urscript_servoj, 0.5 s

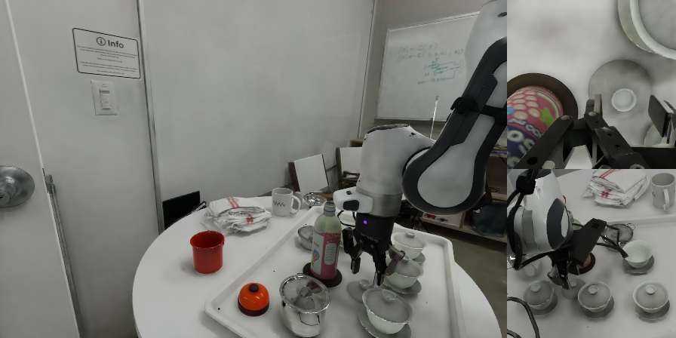R joints 8 39 -1 -125 -1 165 -67, 529 64 53, 0 -1 -100, -97 25 0, 46. Camera 425 611 435, 61 -75 -26, -77 -64 2
servoj([0.1335, 0.6890, -0.0173, -2.1767, -0.0106, 2.8719, -1.1731])
rq_move(119)

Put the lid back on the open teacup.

servoj([0.1332, 0.7222, -0.0166, -2.1586, -0.0090, 2.8842, -1.1713])
rq_move(117)
